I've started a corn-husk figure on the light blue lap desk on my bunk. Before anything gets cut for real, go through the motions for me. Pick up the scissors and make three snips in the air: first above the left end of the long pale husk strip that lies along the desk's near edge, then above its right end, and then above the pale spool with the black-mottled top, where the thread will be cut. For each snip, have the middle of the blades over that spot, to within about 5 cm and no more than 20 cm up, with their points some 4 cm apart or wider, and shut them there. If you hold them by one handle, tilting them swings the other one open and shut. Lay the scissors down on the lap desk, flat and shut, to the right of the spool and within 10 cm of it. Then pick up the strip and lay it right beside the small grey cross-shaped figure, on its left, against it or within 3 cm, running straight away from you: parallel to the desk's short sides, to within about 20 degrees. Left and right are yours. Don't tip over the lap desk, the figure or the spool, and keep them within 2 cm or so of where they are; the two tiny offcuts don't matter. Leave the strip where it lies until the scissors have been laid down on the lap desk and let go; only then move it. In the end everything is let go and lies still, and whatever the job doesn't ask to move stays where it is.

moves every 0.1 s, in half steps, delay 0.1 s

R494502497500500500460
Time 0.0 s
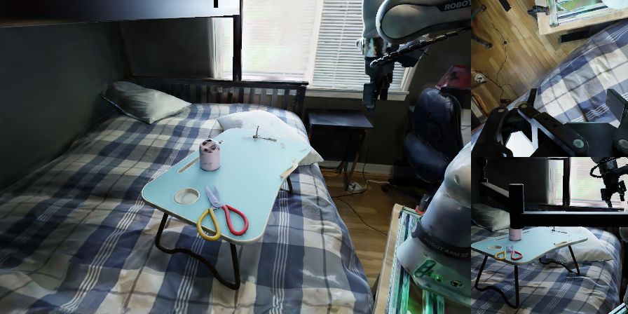C532 R613563430530595506432526431088e664498330

R489502494500500502460
R461508478499502506460
R434516461498502512460
R394524439497504518464
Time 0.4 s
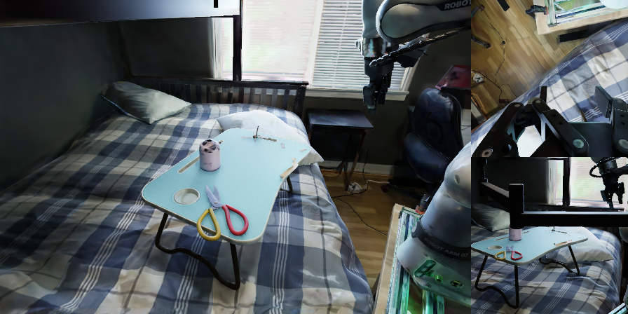C532 R611564429528596505432524431060e664498330

R368532424498504522474
R351536415497506524484
R346538412497506526494
R344538411495508528500
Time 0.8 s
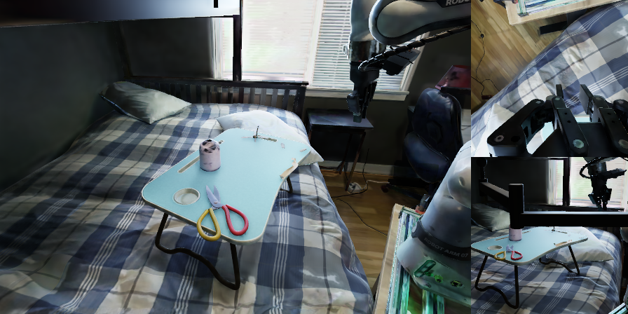C532 R592568418518598502428515432028e664498331

R344540411495508528500
R344540413493508525500
R344540411494508521500
R344540411495508515500
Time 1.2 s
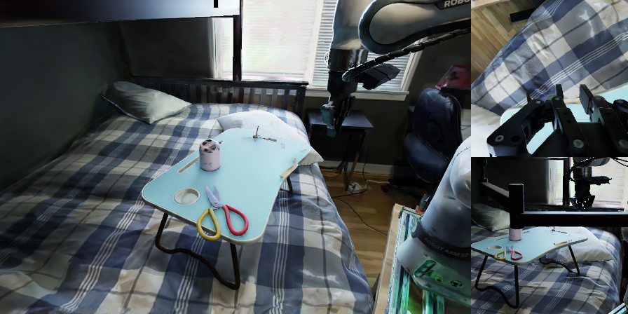C532 R569573404504600499425502433028e663496334

R344540411498508510500
R340538410499508506500
R336534412498508502500
R332532411496508501500
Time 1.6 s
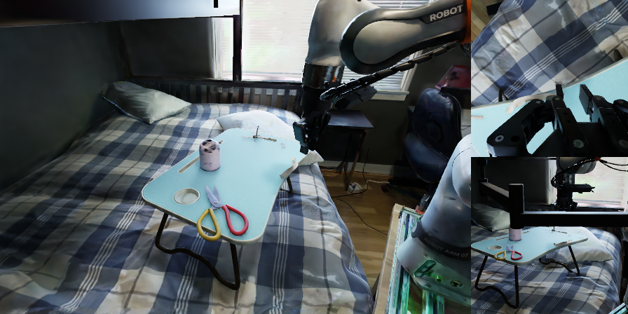C532 R548579391499600499423498436028e655493339

R327532412496508499500
R325540412494508499500
R325548412494508499500
R345562426496506499500
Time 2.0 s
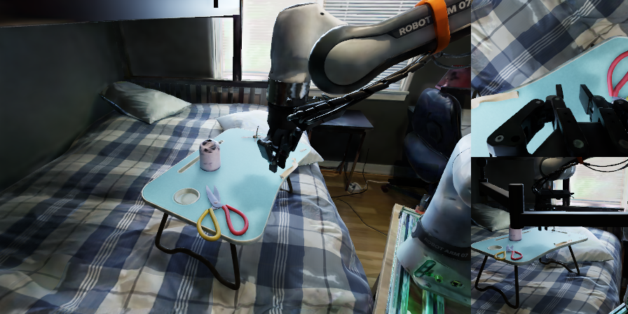C532 R525584377498600499421498438028e640489348

R361572437498506500500
R400560459
R430544472
R456520487
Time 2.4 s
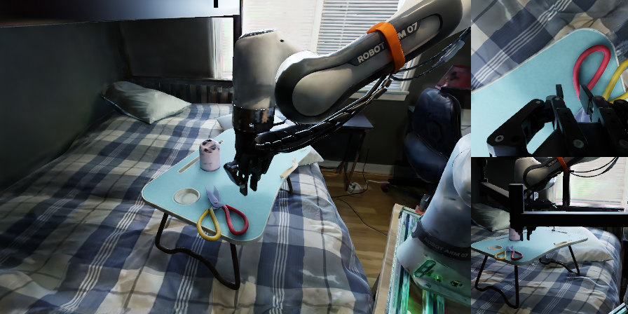C532 R509595367499600498420497440028e624490357

R472502495
R482492499
R486490497
R490492498
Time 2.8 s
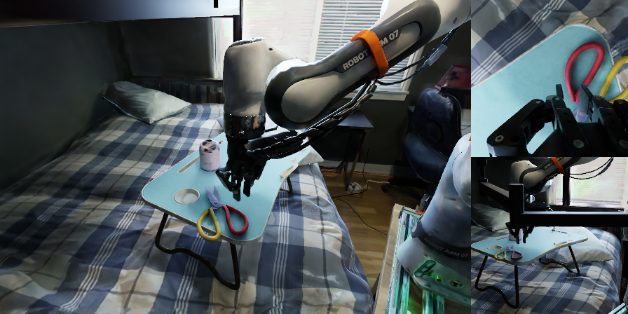C532 R505597367499600496420497441028e619491360

R492494498
R494496499
R494498499
hold
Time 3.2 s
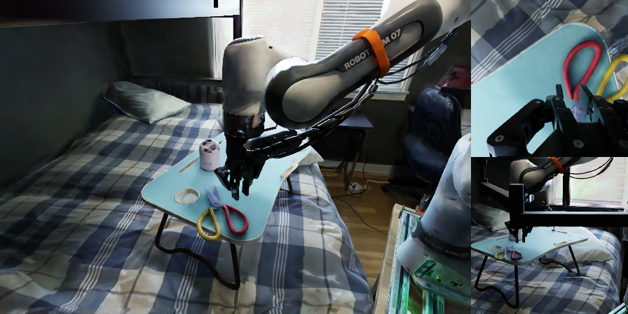C532 R504596366498600498420497441028e619491360

hold
hold
hold
hold
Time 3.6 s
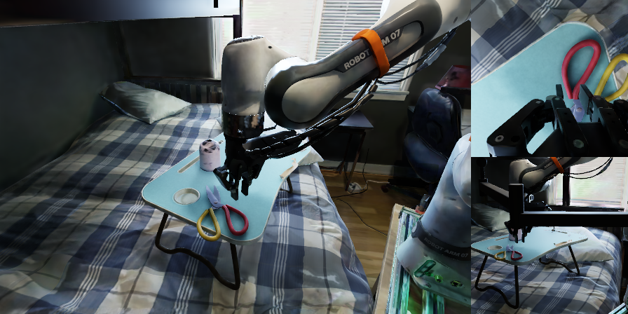C532 R504596366498600498419497441028e619491360

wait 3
R507508493500502500500
R513518486
R519536477498506500500
R523552474500506500500
